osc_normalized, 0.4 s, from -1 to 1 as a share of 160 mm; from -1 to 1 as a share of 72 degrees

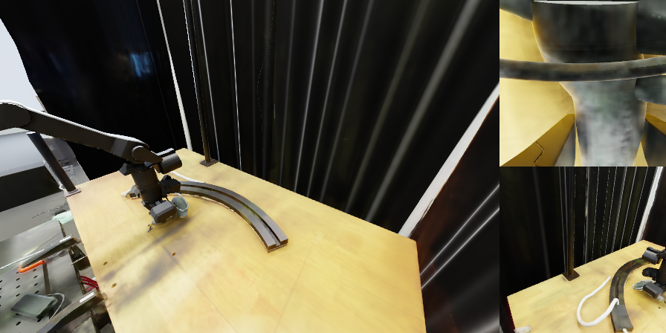R 420 23 21, -1 0 -100, -5 -100 0, 27. Camera 325 -460 421, 66 57 -49, 65 -76 -2

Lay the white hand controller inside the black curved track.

[-0.007, -0.002, -0.052, 0.000, 0.000, 0.000, 1.00]
